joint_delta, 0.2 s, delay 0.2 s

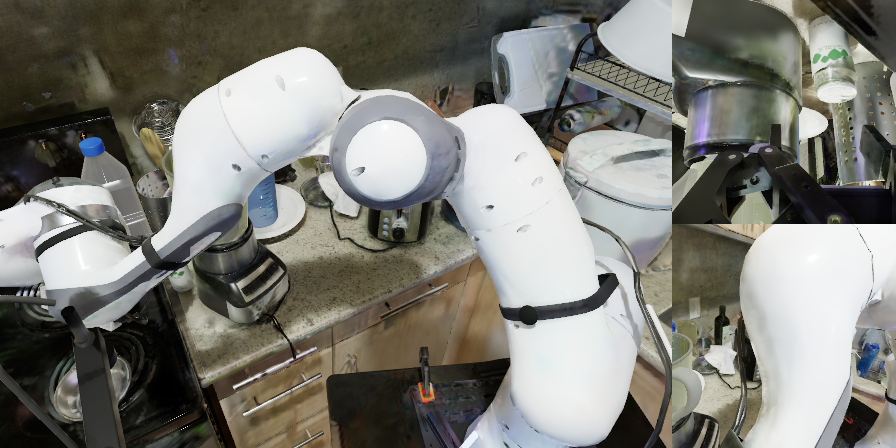R joints 47 40 36 -86 -66 93 125, 359 586 171, 64 -32 -70, 45 90 0, 61. Camera -254 323 746, 75 -9 -66, -13 -99 0

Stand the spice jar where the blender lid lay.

R541559476574470473492501
